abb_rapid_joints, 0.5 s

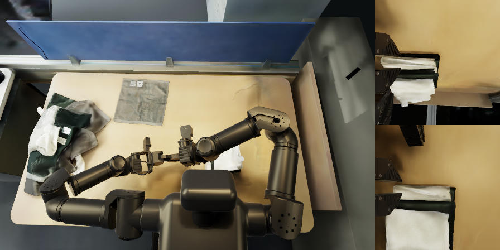R joints -99 -15 108 -127 -177 -17 -88, 245 -16 131, 3 -27 -96, 12 -95 27, 18. L joints -18 82 -58 -127 129 22 -6, 271 74 89, 15 -89 -42, 6 -42 91, 17. Camera 25 49 1200, 36 1 -93, 2 -100 0
T_ROB_R: MoveAbsJ [-99.1,-15.2,107.6,-127.3,-176.9,-16.7,-87.9], vmax, fine, tool0;
T_ROB_R: g_MoveTo 18.2;
T_ROB_L: MoveAbsJ [-17.8,82.3,-58.1,-127.5,129.1,22.1,-6.1], vmax, fine, tool0;
T_ROB_L: g_MoveTo 17.1;

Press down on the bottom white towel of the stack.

T_ROB_R: MoveAbsJ [-99.8,-15.6,106.0,-127.4,-178.0,-16.2,-88.6], vmax, fine, tool0;
T_ROB_R: g_MoveTo 18.6;
T_ROB_L: g_MoveTo 17.5;
